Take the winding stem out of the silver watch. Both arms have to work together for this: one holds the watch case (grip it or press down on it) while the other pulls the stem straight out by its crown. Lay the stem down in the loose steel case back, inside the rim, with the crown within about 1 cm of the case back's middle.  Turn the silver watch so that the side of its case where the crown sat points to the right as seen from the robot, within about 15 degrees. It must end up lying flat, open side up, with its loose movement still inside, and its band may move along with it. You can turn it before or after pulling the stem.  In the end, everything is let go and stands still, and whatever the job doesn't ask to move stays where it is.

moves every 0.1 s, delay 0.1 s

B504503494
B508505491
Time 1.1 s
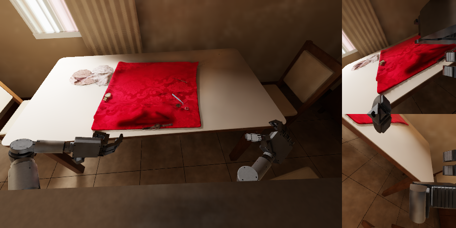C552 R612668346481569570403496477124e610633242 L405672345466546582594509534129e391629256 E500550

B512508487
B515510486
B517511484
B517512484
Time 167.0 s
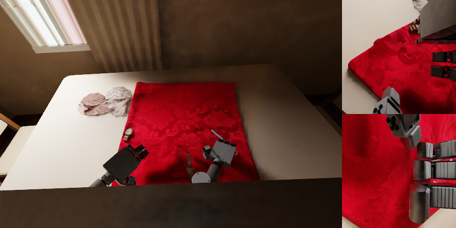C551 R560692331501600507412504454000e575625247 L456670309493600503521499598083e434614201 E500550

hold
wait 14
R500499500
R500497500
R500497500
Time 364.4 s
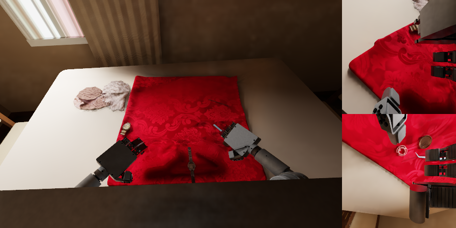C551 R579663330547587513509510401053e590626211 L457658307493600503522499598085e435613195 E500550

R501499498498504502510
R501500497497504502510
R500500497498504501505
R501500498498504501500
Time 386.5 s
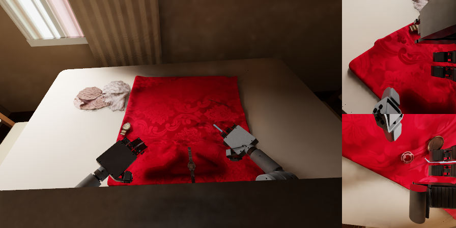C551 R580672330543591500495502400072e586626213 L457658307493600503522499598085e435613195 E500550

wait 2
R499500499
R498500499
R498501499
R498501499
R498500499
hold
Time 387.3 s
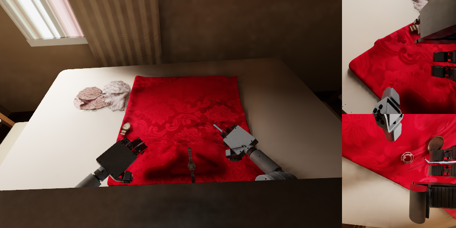C551 R580672329543590500495503400072e586626212 L457658307493600503522499598085e435613195 E500550

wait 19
R500499500
hold
hold
hold
hold
hold
hold
hold
hold
hold
hold
hold
hold
R500499500
hold
R499500500
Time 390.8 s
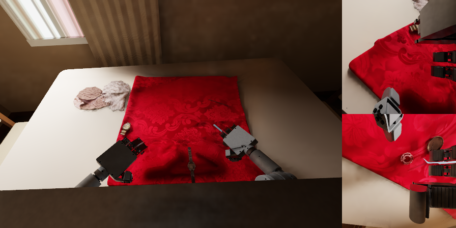C551 R580671329543590500495503400072e585626212 L457658307493600503522499598085e435613195 E500550

R498500500
R498500500
hold
hold
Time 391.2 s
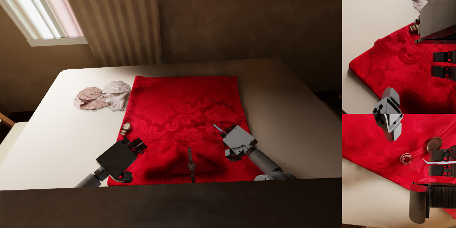C551 R579671329542591500495503400072e585626212 L457658307493600503522499598085e435613195 E500550

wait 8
R501500500
R502500500
hold
R501501501
R502500501
R502500500
hold
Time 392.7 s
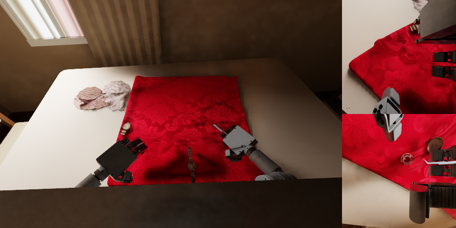C551 R580672329543590500495502400072e585626212 L457658307493600503522499598085e435613195 E500550

hold
hold
R499500500
R498500500
R498500500
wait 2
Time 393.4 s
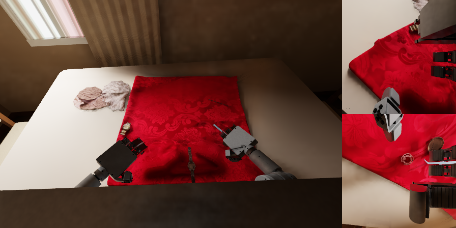C551 R580672329542591500495502400072e585626212 L457658307493600503522499598085e435613195 E500550

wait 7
R499501500
R498501500
hold
hold
hold
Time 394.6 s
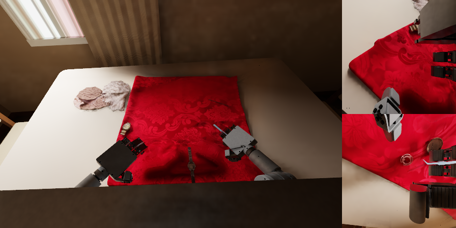C551 R579672329542591500495502400072e585625212 L457658307493600503522499598085e435613195 E500550

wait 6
R499501500
R498501500
R498500500
R498500500
R498500500
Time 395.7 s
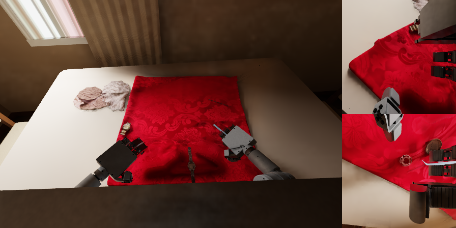C551 R578672329542591500495502400072e584625212 L457658307493600503522499598085e435613195 E500550

R498501499
hold
hold
hold
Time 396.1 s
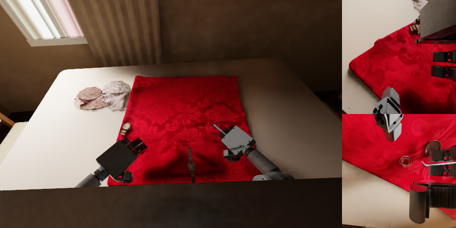C551 R578672329542591500495502400072e583625212 L457658307493600503522499598085e435613195 E500550

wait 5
R500499500
R500497500
R500495500
R501493501
R502490500
R503487498
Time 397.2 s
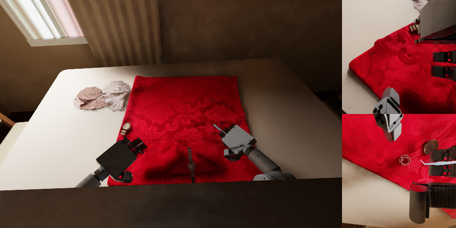C551 R578669329542591500495503400072e583625212 L457658307493600503522499598085e435613195 E500550

R504484496
R505482494
R506483494
R505485494
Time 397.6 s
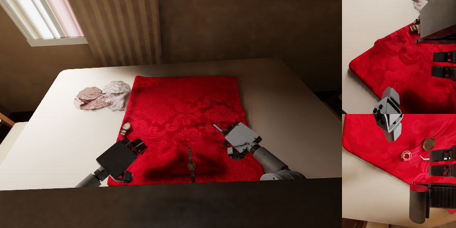C551 R580661327542591500495503400072e582625211 L457658307493600503522499598085e435613195 E500550

R503492496
R501498499
hold
hold
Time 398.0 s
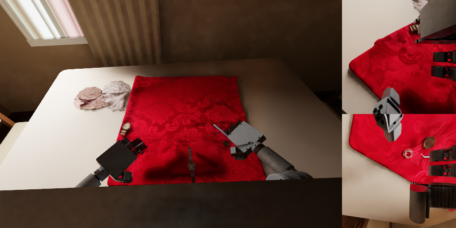C551 R581659326542591500495503400072e582624211 L457658307493600503522499598085e435613195 E500550

hold
hold
hold
hold
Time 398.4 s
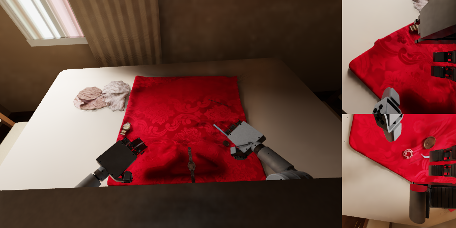C551 R581659326542591500495503400072e582624211 L457658307493600503522499598085e435613195 E500550

hold
hold
hold
hold
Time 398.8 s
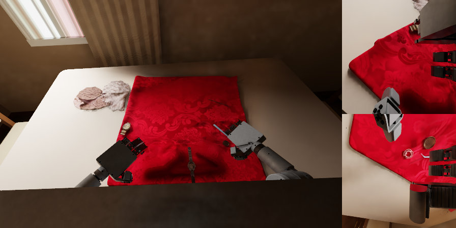C551 R581659326542591500495503400072e582624211 L457658307493600503522499598085e435613195 E500550

hold
hold
hold
hold
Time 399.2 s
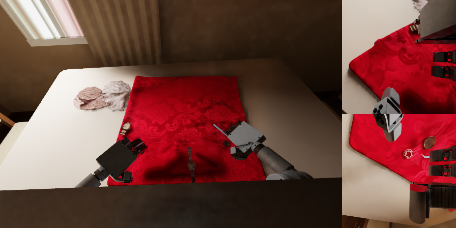C551 R581659326542591500495503400072e582624211 L457658307493600503522499598085e435613195 E500550

done
